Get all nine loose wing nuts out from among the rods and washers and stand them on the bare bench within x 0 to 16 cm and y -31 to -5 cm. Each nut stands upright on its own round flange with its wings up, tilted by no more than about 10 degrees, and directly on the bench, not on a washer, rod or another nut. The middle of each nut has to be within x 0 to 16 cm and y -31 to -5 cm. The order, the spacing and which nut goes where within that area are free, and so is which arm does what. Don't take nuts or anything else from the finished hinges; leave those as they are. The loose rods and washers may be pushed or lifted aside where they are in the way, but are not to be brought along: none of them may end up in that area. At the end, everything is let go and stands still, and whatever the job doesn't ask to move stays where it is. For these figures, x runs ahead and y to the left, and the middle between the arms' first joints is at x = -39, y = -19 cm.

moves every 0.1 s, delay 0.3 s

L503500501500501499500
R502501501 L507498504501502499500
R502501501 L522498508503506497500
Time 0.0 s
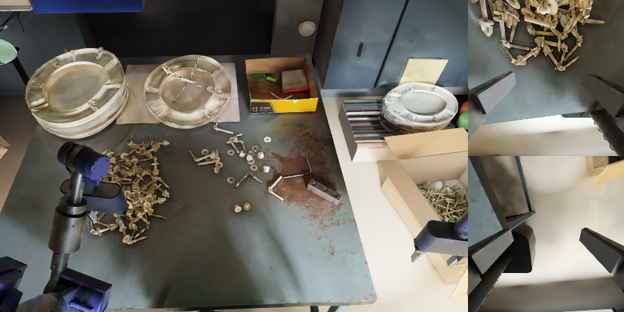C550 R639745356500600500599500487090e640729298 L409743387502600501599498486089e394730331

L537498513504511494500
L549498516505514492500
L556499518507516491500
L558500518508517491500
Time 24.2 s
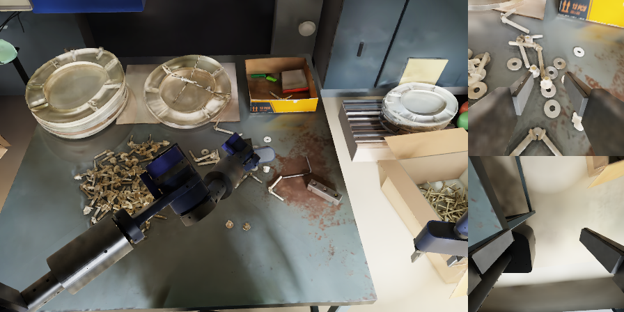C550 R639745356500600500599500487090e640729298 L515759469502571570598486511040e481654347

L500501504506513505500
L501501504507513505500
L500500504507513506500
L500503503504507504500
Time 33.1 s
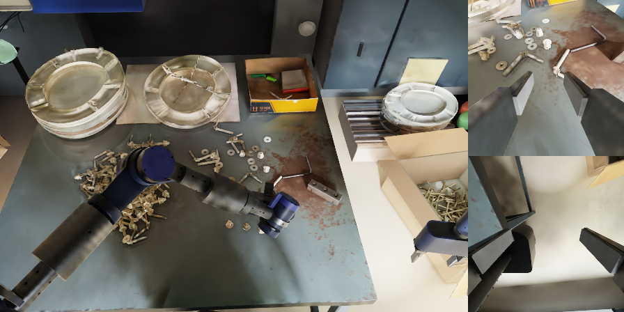C550 R639745356500600500599500487090e640729298 L529756428509564576598506483040e458648367

L503507537500508497500
L503512522500504499500
L502510511
L501507502
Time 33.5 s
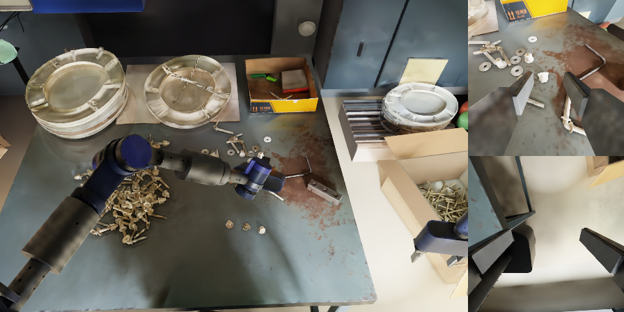C550 R639745356500600500599500487090e640729298 L531756451528563573593500464040e447649374

L500503501
hold
hold
hold
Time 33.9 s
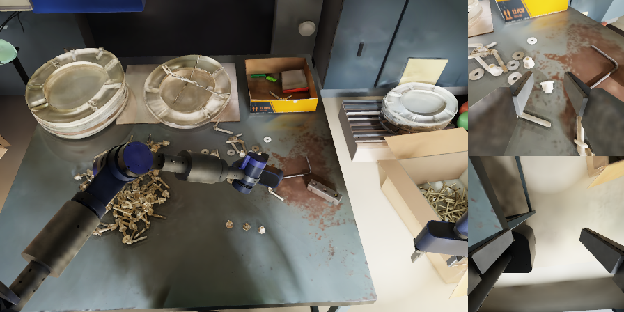C550 R639745356500600500599500487090e640729298 L531760456530562572592500462040e447654374

L500502501500495500500
L500503502500490500500
L501504500500489500500
L500504500500489500500
L501505501500494500500
L502507501
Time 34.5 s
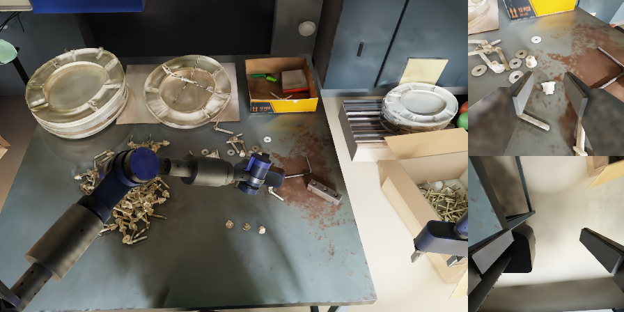C550 R639745356500600500599500487090e640729298 L531760457523562575596501471040e450656371

L501506502
L500506502
L501507502
L501507502
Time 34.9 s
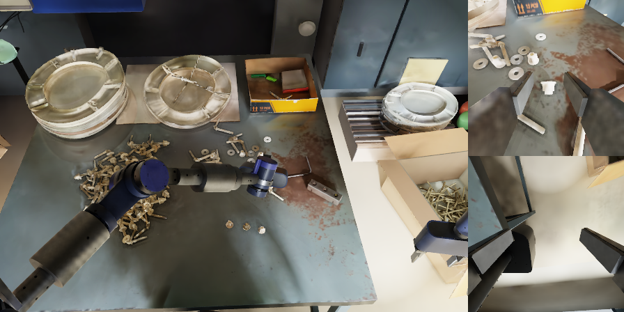C550 R639745356500600500599500487090e640729298 L531763458517562577598501478040e455661368

L500506502
L500505502
L501504502
L501504501
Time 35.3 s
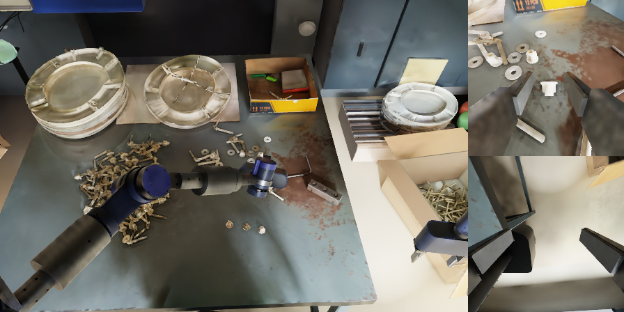C550 R639745356500600500599500487090e640729298 L531765459517562576598501478040e456664366

L500503500
L500502501
hold
L500500500
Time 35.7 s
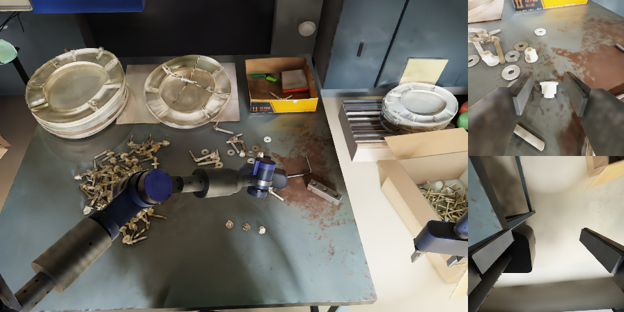C550 R639745356500600500599500487090e640729298 L532767459517562576598500478040e456666365

hold
hold
hold
L500500500500500500495
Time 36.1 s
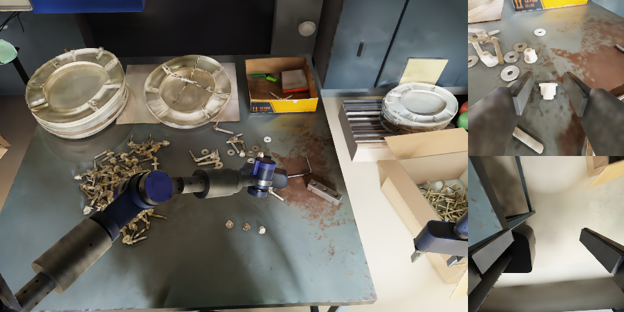C550 R639745356500600500599500487090e640729298 L532767460517562577598500478040e457667365

L500500500500500500495
L500500500500500500493
L500500500500500500493
L500500500500500500493
L500500500500500500493
L500500500500500500493
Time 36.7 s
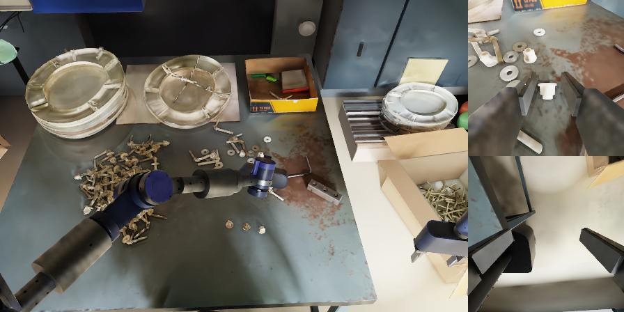C550 R639745356500600500599500487090e640729298 L532767460517562576598500478031e457667365

L500500500500500500493
L500500500500500500493
L500500500500500500495
L500500500500500500495
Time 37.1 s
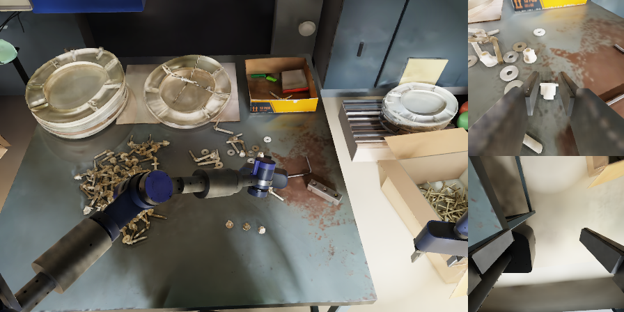C550 R639745356500600500599500487090e640729298 L532767460517562576598500478024e457667365

L500498500500500500507
L500496500
L500490499
L500486498
